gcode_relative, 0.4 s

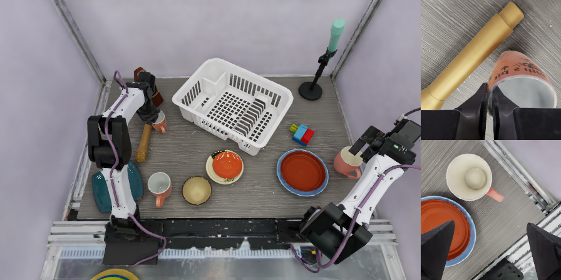R 185 -485 207, 44 -42 -79, -70 -71 0, 88. L 430 283 80, 27 23 -93, 65 -76 0, 6. Camera -168 14 966, 50 2 -87, 0 -100 -2

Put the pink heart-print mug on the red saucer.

T1 G91 G1 X0.0 Y0.0 Z0.0 A0.0 B0.0 C0.0 S88.6
T2 G91 G1 X-10.3 Y0.6 Z32.1 A0.1 B2.7 C0.0 S0.0
